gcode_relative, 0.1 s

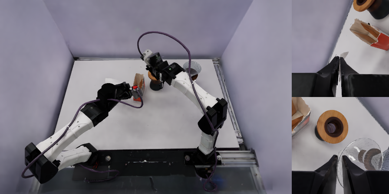R 418 -65 253, 76 11 -64, 49 -75 45, 7. L 315 114 281, 83 -49 -28, -49 -38 -78, 1. Camera -164 13 953, 51 -1 -86, -1 -100 0

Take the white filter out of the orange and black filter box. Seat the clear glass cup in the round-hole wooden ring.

T1 G91 G1 X8.2 Y5.8 Z-2.2 A-0.1 B0.9 C2.2 S0.0
T2 G91 G1 X0.0 Y0.0 Z0.0 A0.0 B0.0 C0.0 S0.0
